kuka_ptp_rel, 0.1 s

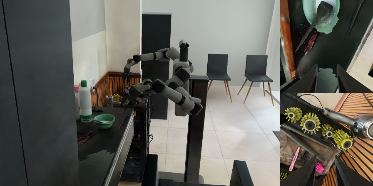R joints -41 70 -34 -112 -12 -9 -77, 469 -248 229, 11 15 -98, 83 53 17, 27. L joints 43 63 92 -119 1 -5 -86, 327 537 339, 60 13 -79, -77 -16 -61, 29. Camera 54 1790 891, 13 -93 -34, -99 -14 0

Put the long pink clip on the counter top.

R: PTP_REL {A1 2.91, A2 1.11, A3 1.50, A4 4.27, A5 -0.71, A6 0.61, A7 0.77}
R: GRIP(28.3)
L: GRIP(30.5)
